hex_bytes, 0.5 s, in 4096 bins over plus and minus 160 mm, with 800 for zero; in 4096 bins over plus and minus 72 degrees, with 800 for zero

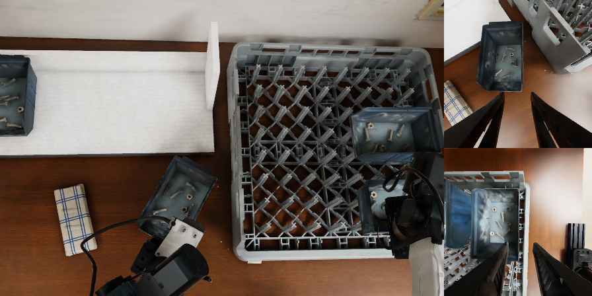R 415 742 109, 41 91 5, 4 3 -100, 40. L -6 835 86, 19 83 53, 89 8 -44, 41. Camera 953, 10 94 33, 99 -10 0

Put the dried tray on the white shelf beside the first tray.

8057FF7F48008008008D48078038017F87FA7FD8D4
